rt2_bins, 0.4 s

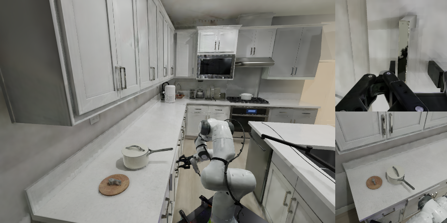R 599 -232 -142, 66 61 -44, 33 30 90, 50. Camera -312 622 723, 75 -60 -27, -62 -78 0

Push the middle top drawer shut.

0 140 138 128 129 128 128 108
